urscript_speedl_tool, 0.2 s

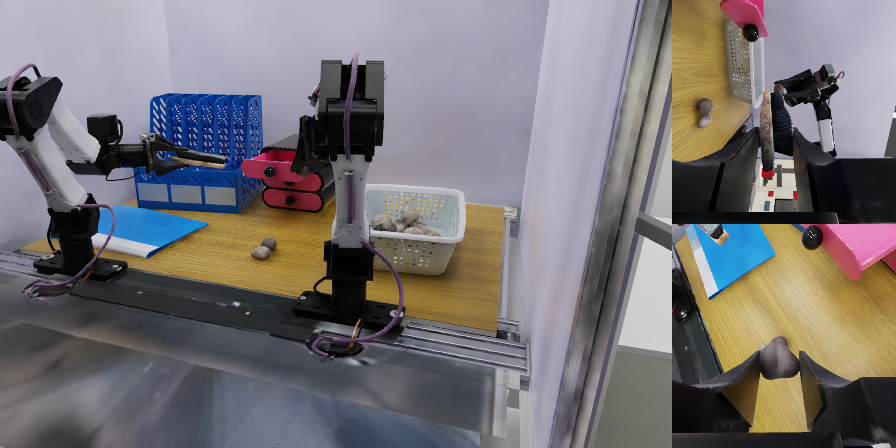R -77 285 1095, -70 45 56, 71 30 64, 38. L -367 285 1179, 95 2 30, 2 -100 2, 33. Camera 493, 0 36 93, 100 0 0

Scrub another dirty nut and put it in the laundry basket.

speedl(in_tool([-0.120, 0.144, -0.178, -0.59, -0.53, 0.38]), a=5) # right
rq_move(255) # right
speedl(in_tool([0.000, 0.000, 0.000, 0.00, 0.00, 0.00]), a=5) # left
rq_move(255) # left
